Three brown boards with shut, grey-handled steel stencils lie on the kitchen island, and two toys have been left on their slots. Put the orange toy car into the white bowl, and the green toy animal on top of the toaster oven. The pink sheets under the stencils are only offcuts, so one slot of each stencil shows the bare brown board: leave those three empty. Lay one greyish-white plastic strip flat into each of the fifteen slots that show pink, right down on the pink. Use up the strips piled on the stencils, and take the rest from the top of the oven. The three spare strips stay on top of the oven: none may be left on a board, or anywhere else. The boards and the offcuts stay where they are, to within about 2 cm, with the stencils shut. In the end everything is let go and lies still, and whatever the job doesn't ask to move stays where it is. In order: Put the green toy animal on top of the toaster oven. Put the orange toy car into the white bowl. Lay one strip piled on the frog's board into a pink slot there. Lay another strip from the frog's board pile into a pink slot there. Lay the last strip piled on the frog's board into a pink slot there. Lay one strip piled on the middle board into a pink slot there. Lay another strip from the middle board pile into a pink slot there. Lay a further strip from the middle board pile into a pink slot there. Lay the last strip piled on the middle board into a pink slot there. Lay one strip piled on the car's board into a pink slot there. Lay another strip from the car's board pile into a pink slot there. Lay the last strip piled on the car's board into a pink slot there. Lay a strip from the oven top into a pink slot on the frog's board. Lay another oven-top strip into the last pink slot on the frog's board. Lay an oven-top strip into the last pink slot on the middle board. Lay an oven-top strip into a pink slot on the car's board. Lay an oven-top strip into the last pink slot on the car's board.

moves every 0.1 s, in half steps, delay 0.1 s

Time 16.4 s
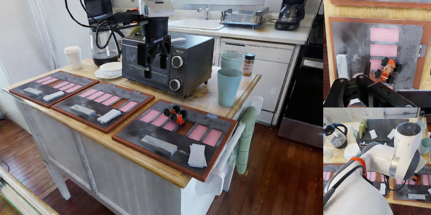C531 R496562400498600498553503585089e412440339

R576550458504550495500
R571552465504548495500
R566550474504544495500
R560542485504538495500
R552538497504532495500
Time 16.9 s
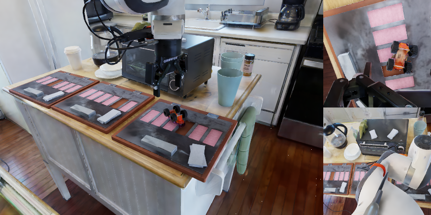C531 R504573389498600498574503567089e420443338

R545532505504528495500
R539528509504524495500
R537522510504520495500
R536518512502518494500
R536514512502516494500
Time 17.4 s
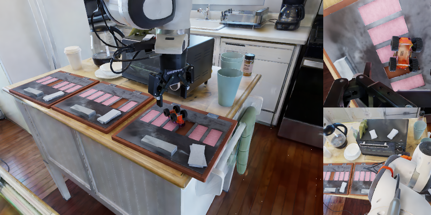C531 R507580387497600499582503557089e424446338

R533512515502512494500
R532514517502508494500
R530514517502506494500
R530510517502506494500
R530504517502506494500
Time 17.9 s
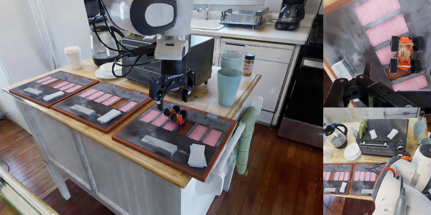C531 R507583387497600499584503554089e426447338

R530498517502506494500
R530496517502506494500
R530494517502504494500
R525496515
R516500510
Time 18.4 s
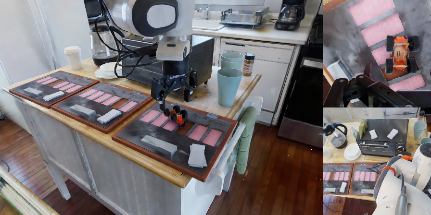C531 R509583388499600500585501553089e427448338

R509502505
hold
hold
hold
hold
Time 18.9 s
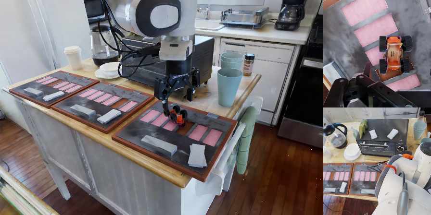C531 R511583389500600500585500552089e429449339

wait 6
R496510499
R494520500
R494536500
R494546500
R494548500
R494544500
R496536501
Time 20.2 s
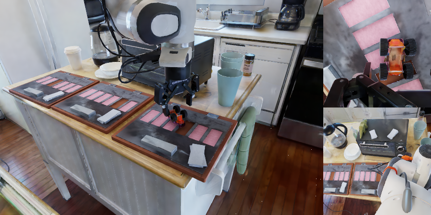C531 R511588389500600500585500553089e431451339

R496526501
R496522499
R498522499
R498524499
R498524499
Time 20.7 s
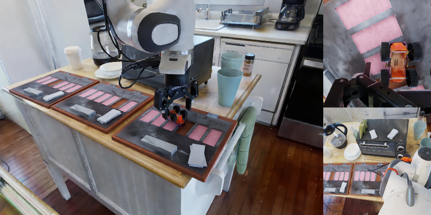C531 R511592389500600500585500553089e433453340

R498520499498504499460
R498514499498504499460
R498510499500502500460
R500506500500502500460
R500506500500502500460
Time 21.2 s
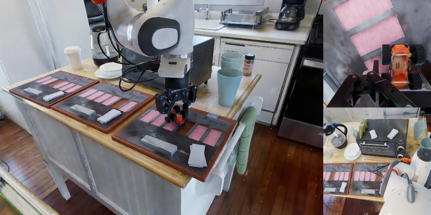C531 R510594389500600500585500552063e434453341

R500506500500502500460
R499506502500500500460
R497506501500500500460
R497504501500500500460
R497504501
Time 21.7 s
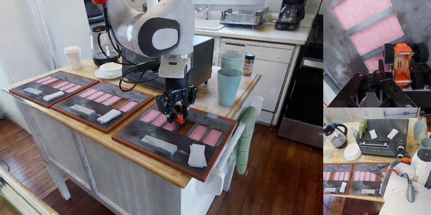C531 R511594389500600500586500551054e434454341

R497504501
R497504501
R497504501
R497504501
R497504501
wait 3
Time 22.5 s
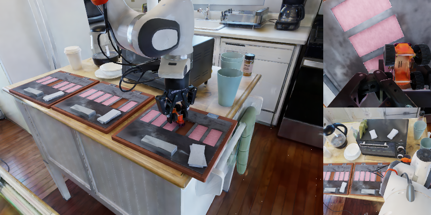C531 R511595389500600500586500551054e434453341

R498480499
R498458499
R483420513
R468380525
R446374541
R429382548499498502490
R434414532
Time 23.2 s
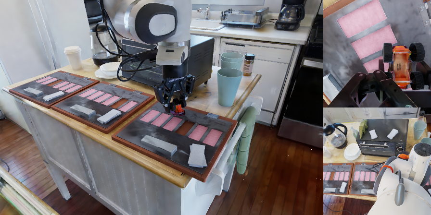C531 R509588393501600501585499552054e430451341

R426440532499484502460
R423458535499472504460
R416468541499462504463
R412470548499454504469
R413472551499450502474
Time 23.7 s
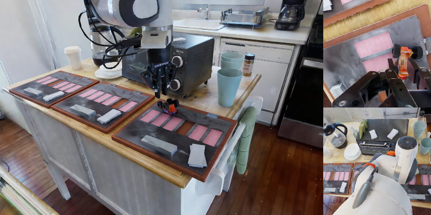C531 R497580405500600500578500563022e422445343

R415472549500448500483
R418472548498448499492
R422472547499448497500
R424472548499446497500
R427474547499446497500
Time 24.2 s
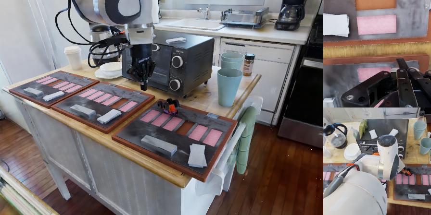C531 R481580417498600500556501583000e418444346

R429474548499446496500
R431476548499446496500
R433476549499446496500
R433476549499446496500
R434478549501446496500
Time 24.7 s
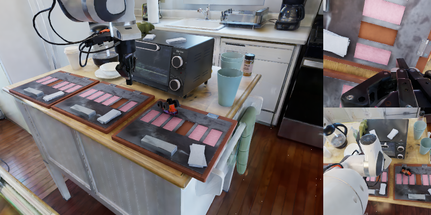C531 R466579429498600500528501596000e415444349

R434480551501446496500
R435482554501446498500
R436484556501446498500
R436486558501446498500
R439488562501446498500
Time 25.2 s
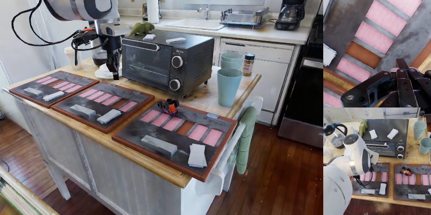C531 R452579440499600500497500600000e413444353

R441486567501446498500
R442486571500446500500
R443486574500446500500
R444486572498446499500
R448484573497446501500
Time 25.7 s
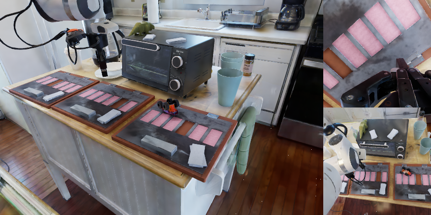C531 R437579452500600501467499594000e413446357

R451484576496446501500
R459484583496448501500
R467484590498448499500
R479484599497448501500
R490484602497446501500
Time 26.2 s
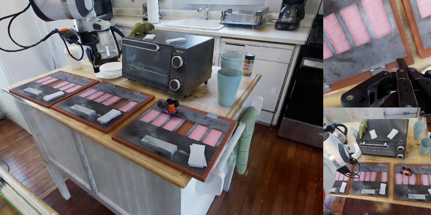C531 R426580465500600501439499579000e416451365

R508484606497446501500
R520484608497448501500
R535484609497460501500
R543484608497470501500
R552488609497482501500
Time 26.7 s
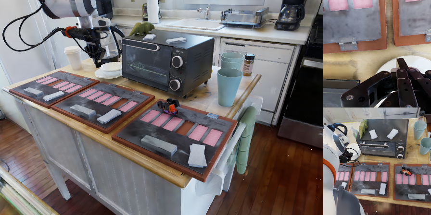C531 R424580483500600501419500559000e420461375

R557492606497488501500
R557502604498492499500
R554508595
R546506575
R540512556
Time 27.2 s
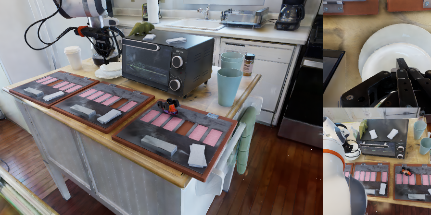C531 R430583499500600501416499555000e422475386

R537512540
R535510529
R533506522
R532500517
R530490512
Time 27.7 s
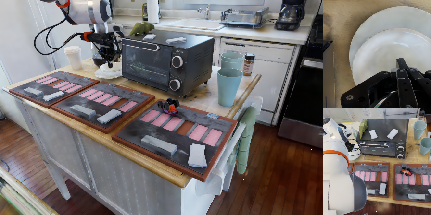C531 R431590505499600501416499555000e422484392

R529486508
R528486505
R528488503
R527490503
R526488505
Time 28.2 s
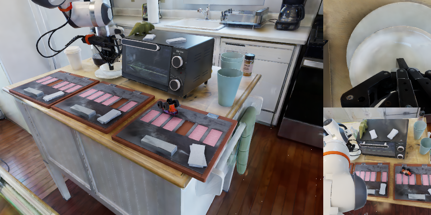C531 R432594506499600501416499555000e422487393

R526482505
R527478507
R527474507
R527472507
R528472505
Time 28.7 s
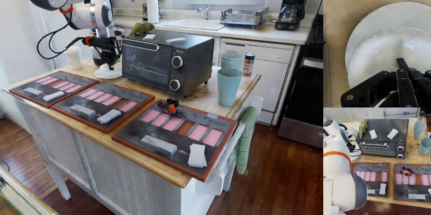C531 R432595506499600500416499555000e422488393

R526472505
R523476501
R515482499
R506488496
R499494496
